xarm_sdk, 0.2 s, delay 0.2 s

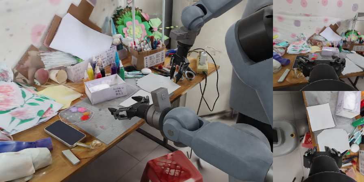R 450 -184 64, 13 14 -98, 98 -20 10, 34. L 419 203 148, 95 -15 -27, -16 -99 0, 103. Camera -176 793 727, 56 -63 -54, -75 -66 0
right.set_servo_cartesian([450.1, -184.4, 63.7, 174.1, -9.4, 79.5])
right.set_gripper_position(282)
left.set_servo_cartesian([419.2, 202.7, 147.6, 179.7, -74.1, -8.7])
left.set_gripper_position(850)

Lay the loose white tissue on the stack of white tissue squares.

right.set_servo_cartesian([456.9, -187.7, 45.4, 178.0, -2.0, 86.1])
right.set_gripper_position(278)
